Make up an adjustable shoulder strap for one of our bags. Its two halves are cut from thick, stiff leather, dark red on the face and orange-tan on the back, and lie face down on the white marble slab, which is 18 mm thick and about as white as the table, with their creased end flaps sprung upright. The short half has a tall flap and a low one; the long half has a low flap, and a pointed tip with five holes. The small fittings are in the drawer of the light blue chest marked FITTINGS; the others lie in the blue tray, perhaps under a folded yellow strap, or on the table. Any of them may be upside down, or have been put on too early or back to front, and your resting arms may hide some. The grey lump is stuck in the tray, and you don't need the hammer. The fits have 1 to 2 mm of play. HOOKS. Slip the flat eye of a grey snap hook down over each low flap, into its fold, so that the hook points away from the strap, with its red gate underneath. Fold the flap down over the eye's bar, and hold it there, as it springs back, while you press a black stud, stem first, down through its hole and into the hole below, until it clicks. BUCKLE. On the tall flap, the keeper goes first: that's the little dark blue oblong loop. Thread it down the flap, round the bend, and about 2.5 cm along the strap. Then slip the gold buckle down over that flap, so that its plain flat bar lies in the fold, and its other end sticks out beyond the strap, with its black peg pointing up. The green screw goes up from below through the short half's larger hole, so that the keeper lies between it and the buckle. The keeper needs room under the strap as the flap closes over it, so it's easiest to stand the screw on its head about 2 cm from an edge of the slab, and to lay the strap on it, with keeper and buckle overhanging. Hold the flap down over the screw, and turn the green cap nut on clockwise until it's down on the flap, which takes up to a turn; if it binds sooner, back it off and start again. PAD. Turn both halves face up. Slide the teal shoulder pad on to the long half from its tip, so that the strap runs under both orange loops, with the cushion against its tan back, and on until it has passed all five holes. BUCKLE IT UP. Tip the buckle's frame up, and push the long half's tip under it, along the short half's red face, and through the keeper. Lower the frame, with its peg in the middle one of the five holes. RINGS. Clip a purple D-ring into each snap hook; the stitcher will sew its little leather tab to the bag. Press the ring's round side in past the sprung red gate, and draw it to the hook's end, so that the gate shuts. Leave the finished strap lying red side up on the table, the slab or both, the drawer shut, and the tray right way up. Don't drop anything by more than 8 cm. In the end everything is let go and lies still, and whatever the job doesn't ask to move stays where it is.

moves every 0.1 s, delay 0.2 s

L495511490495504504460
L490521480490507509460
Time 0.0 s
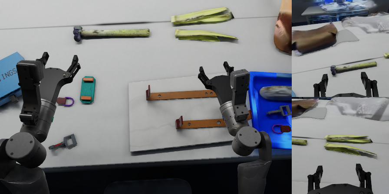C573 R557683331483526595598497519072e577679187 L448650325511523597599501488072e437679195

L488515485493504508463
L490515484493506507482
L490522478490509509493
L488515485493505507500
L490515485493506507500
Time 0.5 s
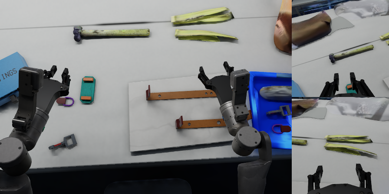C573 R557683331483526595598497519072e577679187 L446659317519538591597509476025e426676192

L490521479491509509500
L489517484493506507500
L490517484493506506500e468480489
L489522478491510508500e461471487
L487518485493506508500
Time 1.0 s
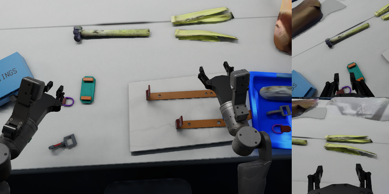C573 R557683331483526595598497519072e577679187 L442667308524552582591516463024e411669187

L489519484493507506500
L489523478491511507500
L488518484493507506500
L489518484493507506500
L490523478491511507500e475465494
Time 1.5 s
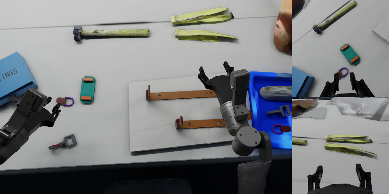C573 R557683331483526595598497519072e577679187 L437677299529566570582520447024e396657181

L489518485493507505500e480471496
L488518484493508505500
L488523478491512506500
L488518484493508505500
L489518484493508505500
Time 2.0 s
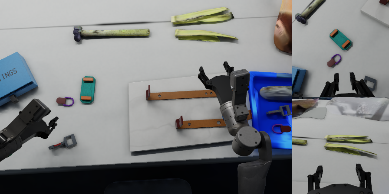C573 R557683331483526595598497519072e577679187 L434685290534576555570518431024e388644179

L488522478491512505500
L488516485494508504500
L489514487495507503500
L491516484494509503500
L489516485493509504500
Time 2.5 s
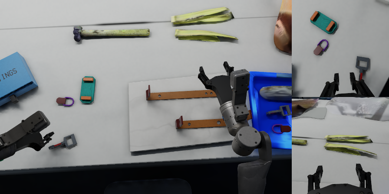C573 R557683331483526595598497519072e577679187 L429695281536585539556513419024e383635179

L494509492496505502500
L495506495498504501500
L495507493497505501500
L494508492497504501500
L496506495498503501500
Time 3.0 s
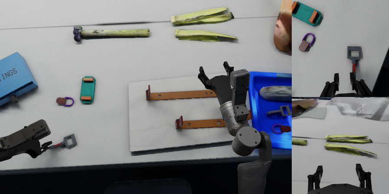C573 R557683331483526595598497519072e577679187 L427701275538589527545508411024e383632180

L496506494498503501500
L497505495498503501500
L496505495498503501500
L496504496498503501500e498494504
L497503497e498493504
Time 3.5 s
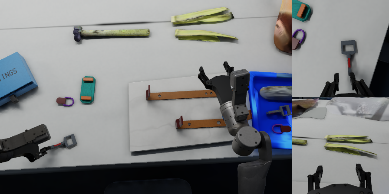C573 R557683331483526595598497519072e577679187 L425704271538590521540505408024e382632181

L497501500
hold
hold
hold
hold
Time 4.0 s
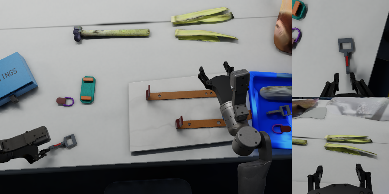C573 R557683331483526595598497519072e577679187 L424705270538591519538504407024e382630181

L503506499
L505511497499499500500
L508512494
L507510495
L504506496
L503506498
L504507499
